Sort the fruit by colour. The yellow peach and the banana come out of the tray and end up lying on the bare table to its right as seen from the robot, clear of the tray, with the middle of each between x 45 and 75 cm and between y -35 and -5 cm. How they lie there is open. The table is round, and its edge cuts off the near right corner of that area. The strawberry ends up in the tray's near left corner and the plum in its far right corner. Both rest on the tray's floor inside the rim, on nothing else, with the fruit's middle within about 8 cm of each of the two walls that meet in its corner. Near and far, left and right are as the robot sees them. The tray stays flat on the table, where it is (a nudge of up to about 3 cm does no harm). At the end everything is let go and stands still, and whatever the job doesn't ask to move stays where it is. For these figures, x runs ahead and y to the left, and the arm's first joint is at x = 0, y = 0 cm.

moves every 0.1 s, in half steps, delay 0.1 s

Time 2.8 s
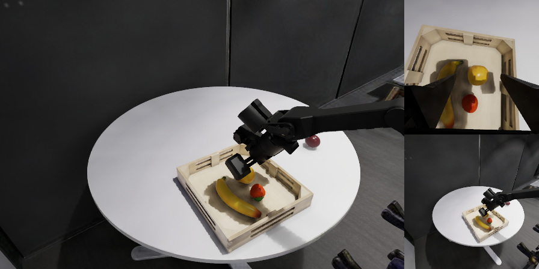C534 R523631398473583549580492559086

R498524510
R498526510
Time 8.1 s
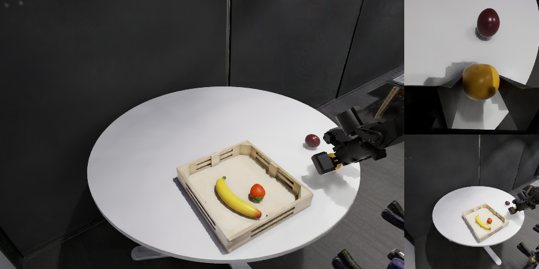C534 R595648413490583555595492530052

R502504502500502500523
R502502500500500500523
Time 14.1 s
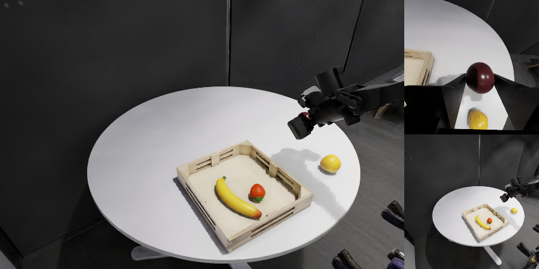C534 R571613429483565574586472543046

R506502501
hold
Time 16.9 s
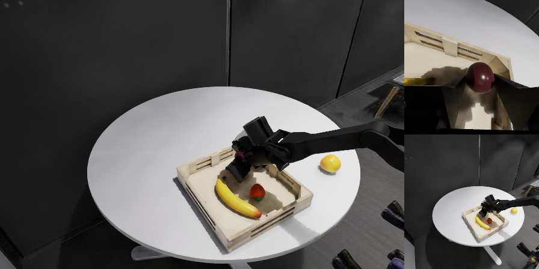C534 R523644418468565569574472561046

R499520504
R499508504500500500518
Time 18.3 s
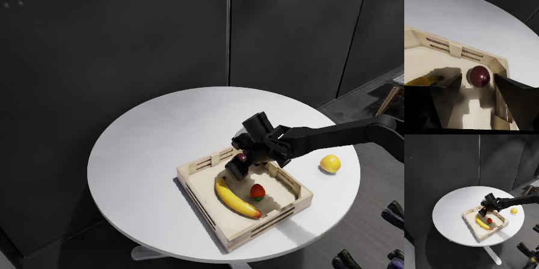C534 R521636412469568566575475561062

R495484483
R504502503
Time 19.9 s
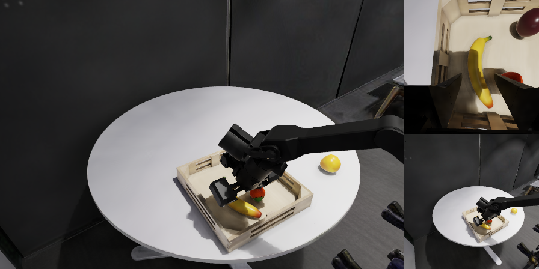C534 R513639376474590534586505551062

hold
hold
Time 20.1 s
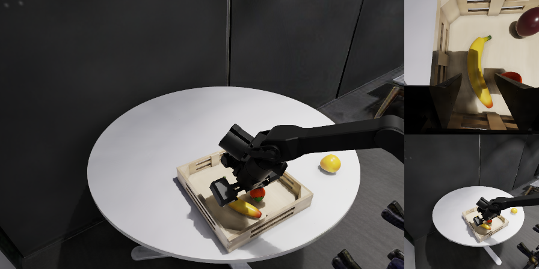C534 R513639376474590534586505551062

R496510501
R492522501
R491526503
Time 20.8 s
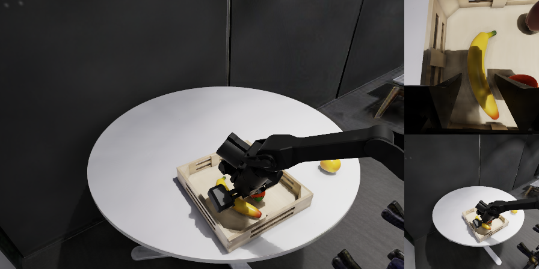C534 R512646377474590534586505551062

R498516502500498500482
R500510500500500500466
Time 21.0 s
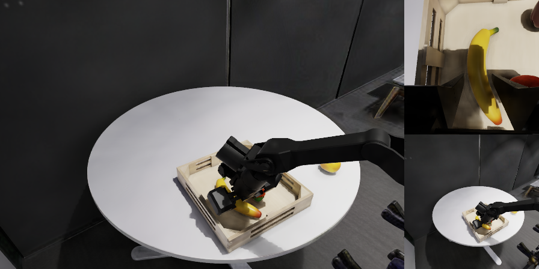C534 R511648377474590534586506551045

R500504500500500500477
R500502500500500500482
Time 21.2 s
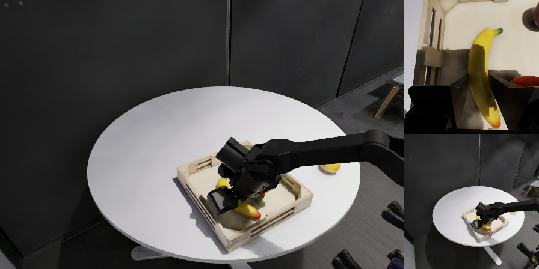C534 R511649377473590534585506552032

R500502500500500500486
R500502500500500500486
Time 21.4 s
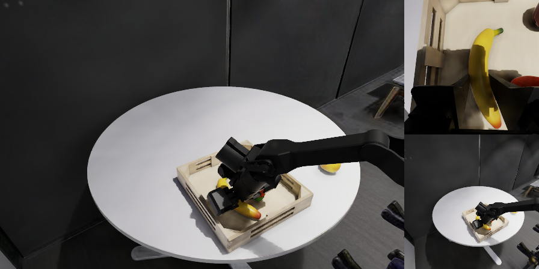C534 R511649377473590534585506552031

R500502500500500500487
R506476499
R511452498
R518420499
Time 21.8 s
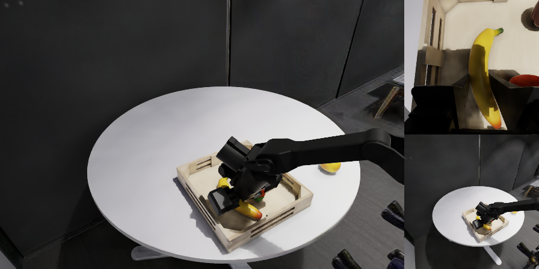C534 R512647376474590534586506551031

R526402502500504500490
R539400510500506500490
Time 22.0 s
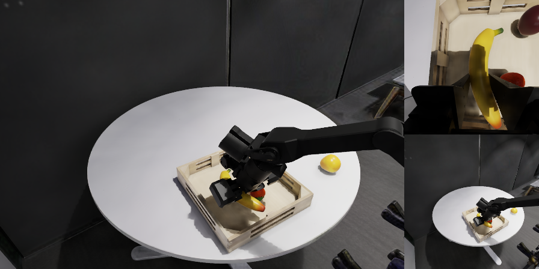C534 R514635377474590534586506551031

R546404516500508500490
R555414523500510500490
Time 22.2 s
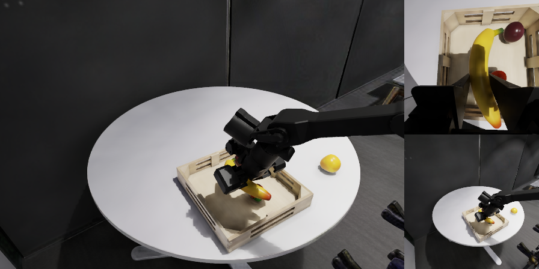C534 R517628378474590535587506549031

R564420531500514500490
R539454521500508500490
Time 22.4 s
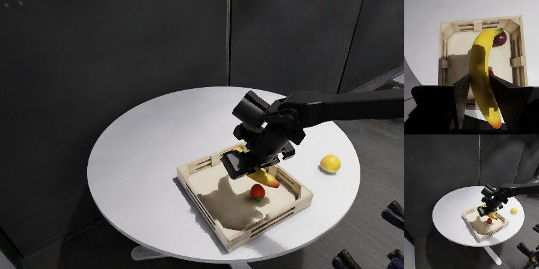C534 R522619380476590535589506546031

R513484506
hold
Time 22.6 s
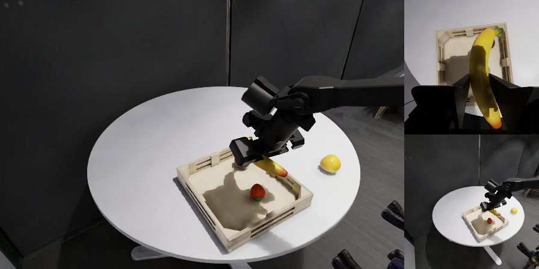C534 R526615383477590536590506543031

hold
hold
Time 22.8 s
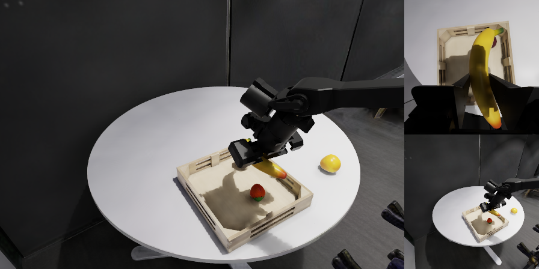C534 R526615382477590536590506544031

hold
hold
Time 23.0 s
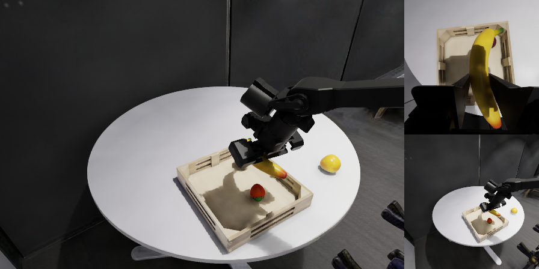C534 R526615382477590536590506543031

hold
R520514526500510500490
R579552588500532500490
R656598647500556500490
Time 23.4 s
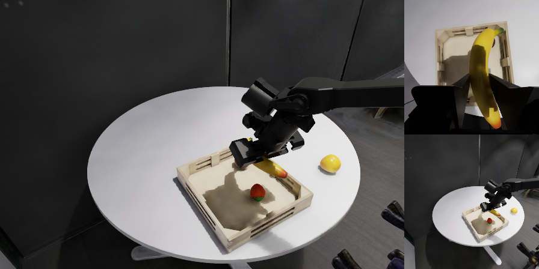C534 R529617386478590537592506540031

R711622662500570500490
R712614630500566500490
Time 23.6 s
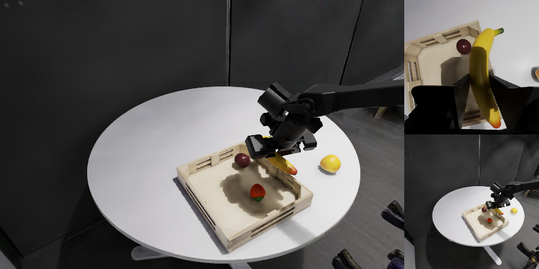C534 R547628401487590541598506519031

R648576575500544500490
R562532528500518500490
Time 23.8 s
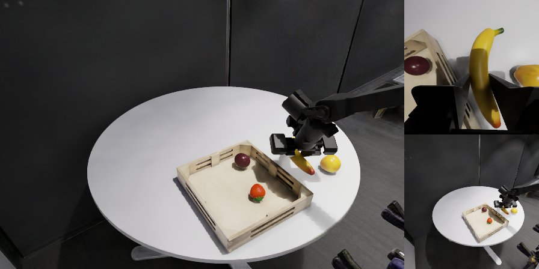C534 R567639413497590543600505497031

R508504503
R494496497
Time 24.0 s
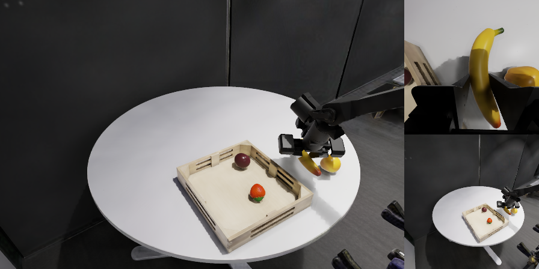C534 R571641415498590543600505493031

R498498500
hold
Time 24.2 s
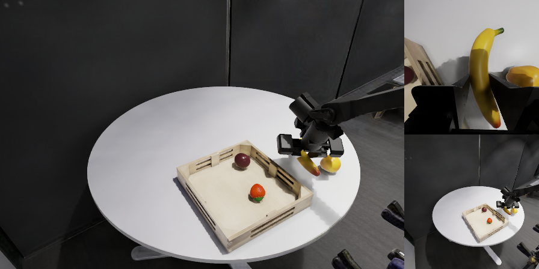C534 R571641415498590543600505493031

hold
hold
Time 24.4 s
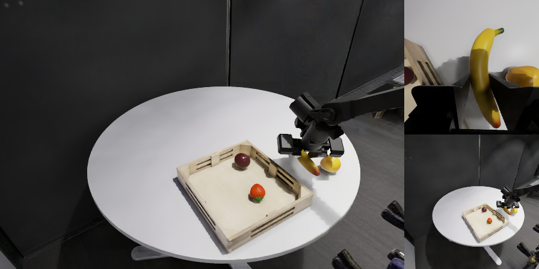C534 R571641415498590543600505493031

hold
R498512502
R496524501
R495526503
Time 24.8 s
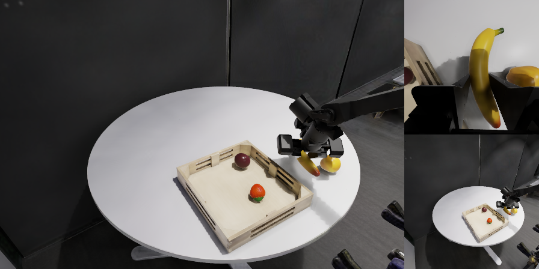C534 R571642415498590543600505493031

R495526505
R495528505
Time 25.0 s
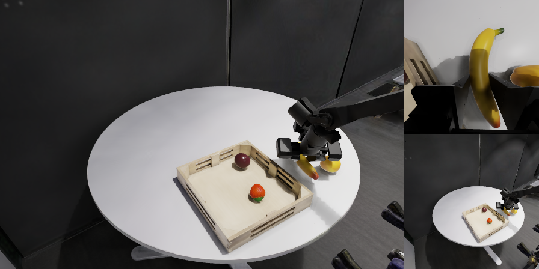C534 R570646415498590543600505493031

R495528505
R499520504
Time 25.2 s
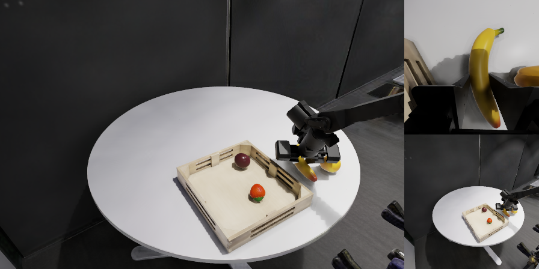C534 R570649415498590543600505493031

R499510504
R498504502502500500522
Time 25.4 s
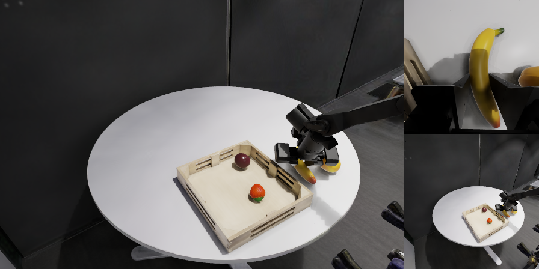C534 R570650415498590543600505493031

R498500502502500500522
R500502500500500500517
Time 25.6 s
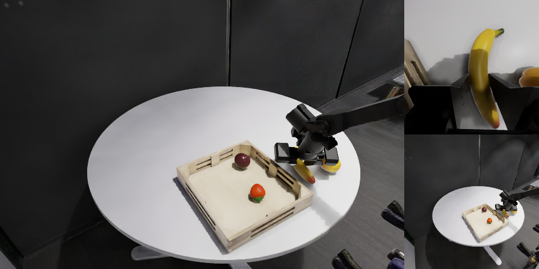C534 R570650416498590544600506493054

hold
hold
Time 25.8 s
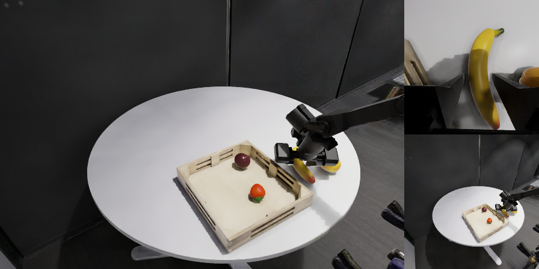C534 R570650416498590544600505493053

hold
hold
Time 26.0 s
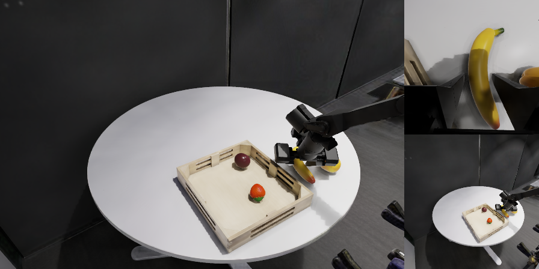C534 R570650416498590544600505493053

hold
R501476496
R501456492
R493432483498496500500
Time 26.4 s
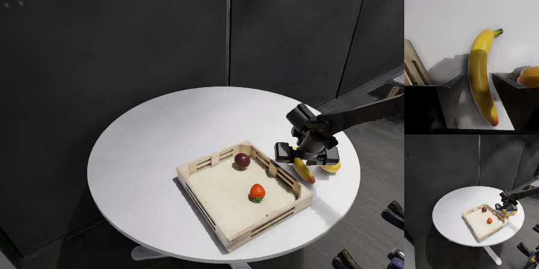C534 R570648415498590543600505493053

R486420473498492500500
R474420461498484500515
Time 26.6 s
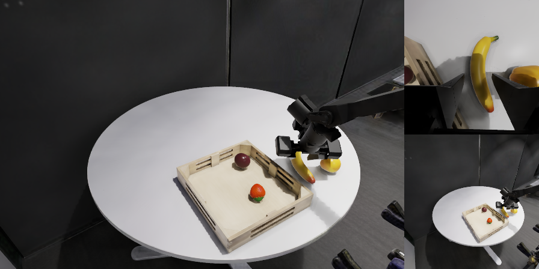C534 R569640414498590543600505494053

R465428456496480499515
R476460472498486500508
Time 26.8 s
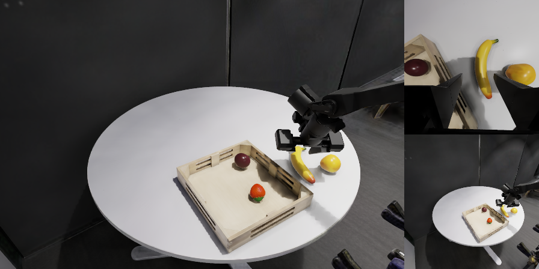C534 R565630409494591542600505502070

R491486490
hold
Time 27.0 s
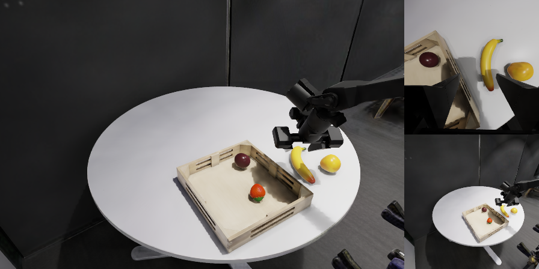C534 R563628408493591541600506504069

hold
hold
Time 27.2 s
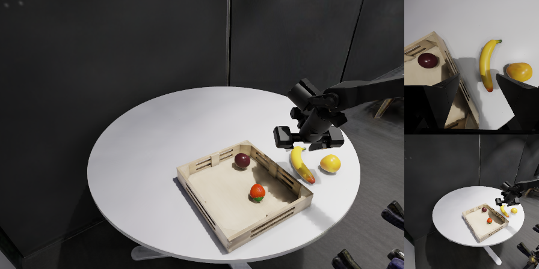C534 R564628408493591541600506504069

R454512474496480499500
R361532410488438498500
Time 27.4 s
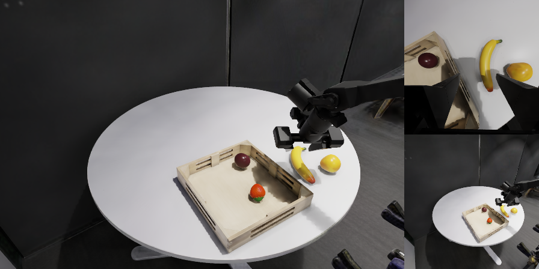C534 R562629407492591541600505507069

R290546346484404499500
R322540351486414500500
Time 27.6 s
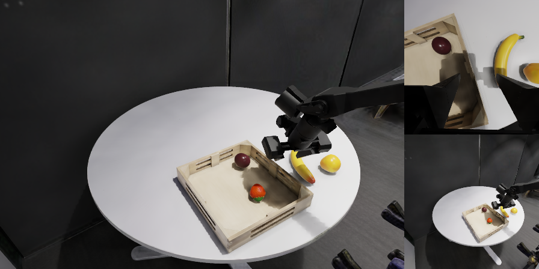C534 R541634392480593530592507539069

R421520426492458501500
R489504490498494500500
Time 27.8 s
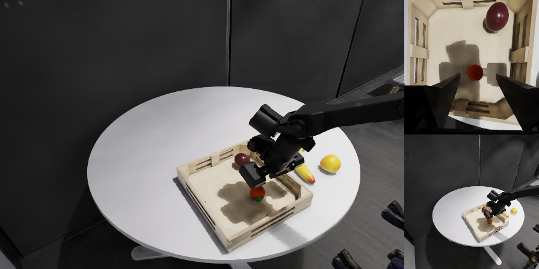C534 R531636382475594523583509555069

R505498507
hold
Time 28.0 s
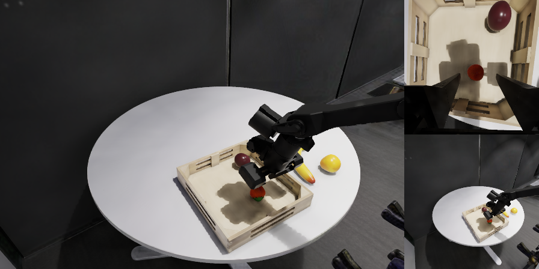C534 R532636383476594523584508554069

hold
hold
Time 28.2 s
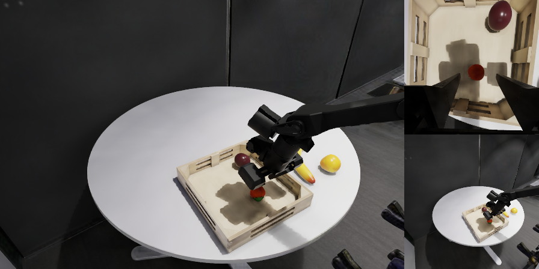C534 R531636383476594523583508555069

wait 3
R498510500
R496522501
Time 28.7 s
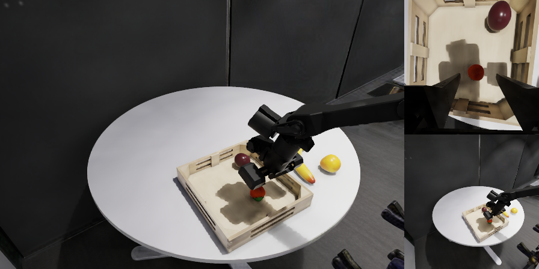C534 R532636383476594523583508555069

R494530499
R494530501
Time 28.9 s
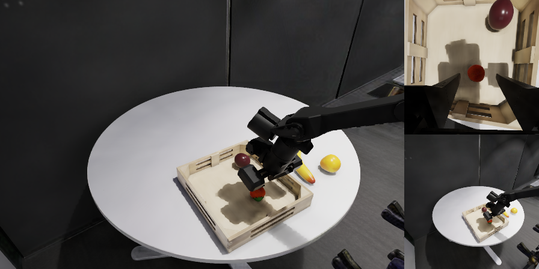C534 R531639383476594523583508554069

R494528501
R494530501
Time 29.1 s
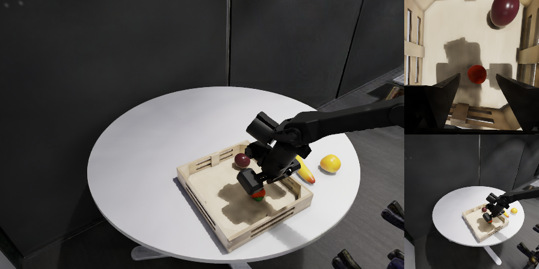C534 R531642383476594523583508555069

R494528501
R494528501
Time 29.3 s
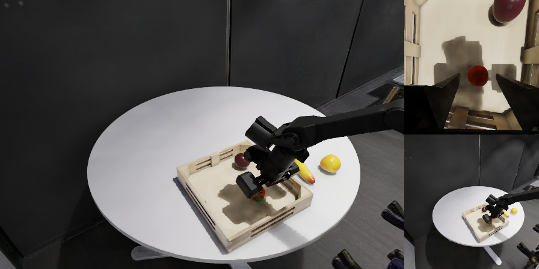C534 R530645383476594523583509555069

R496522501500498500482
R496514499500498502482
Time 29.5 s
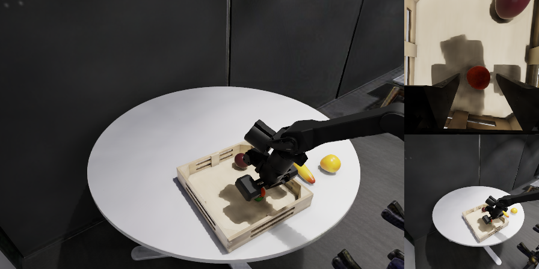C534 R530647383476594523583509555063

R498504500500500502469
R500502500500500500480
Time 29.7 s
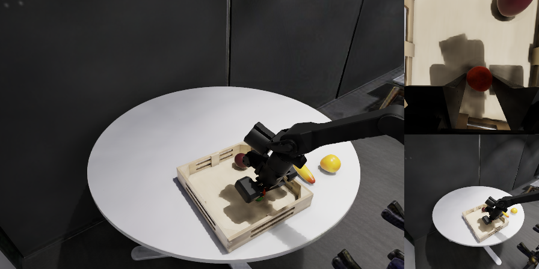C534 R529649383475594523583509555041

R500500500500500500484
R500498500500500500487
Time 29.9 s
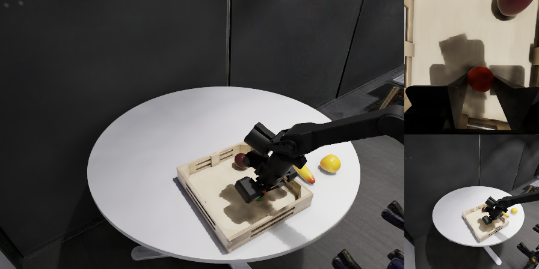C534 R530649383475594522583509555038

R500500500500500500487
R500500500500500500487
R503480496
R503460494
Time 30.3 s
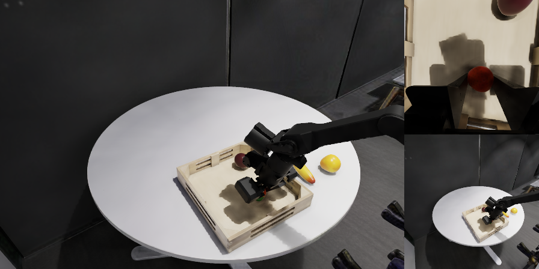C534 R530648383475594522583509555038

R493440483500492500490
R482430471500486500490
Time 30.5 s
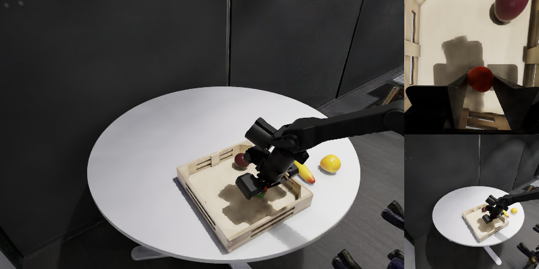C534 R530643382475594522583509555038

R487454478500490500490
R495484491
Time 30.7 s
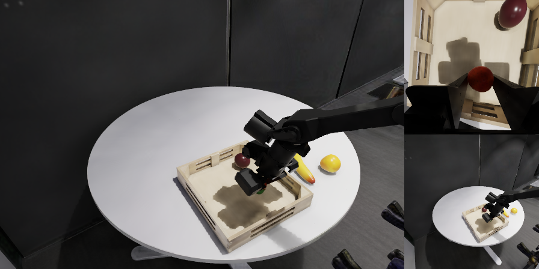C534 R527636379473594521579509560038

hold
hold
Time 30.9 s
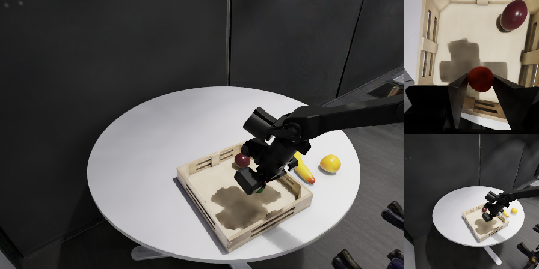C534 R528636379474594521580509560038

hold
hold
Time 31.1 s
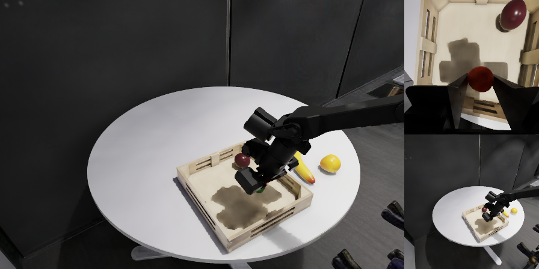C534 R528636379474594521580509560038

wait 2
R463512468502484498490
R398532402502454500490
R382538377502444500490
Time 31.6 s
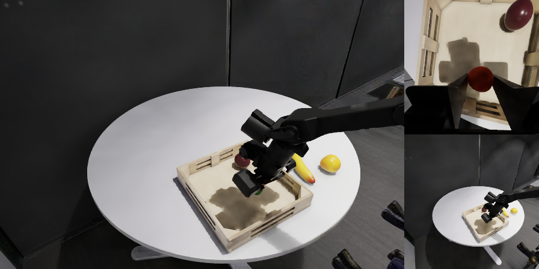C534 R523638375473594519576509565038

R433524424500466500490
R486506486500492500490
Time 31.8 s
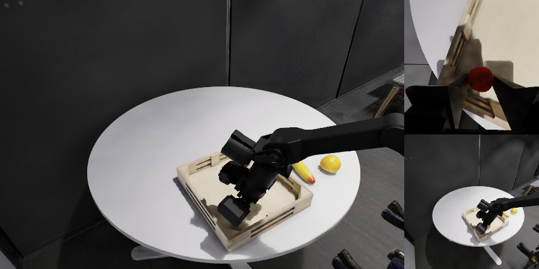C534 R512642362469594513561509579038

R505498509
hold
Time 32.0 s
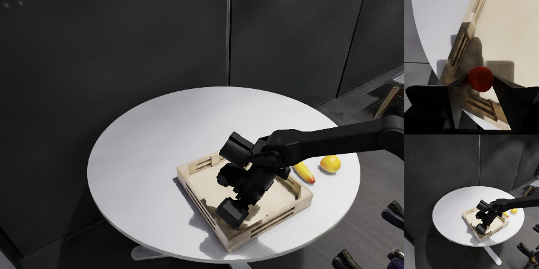C534 R512642363469594513561509579038

hold
hold
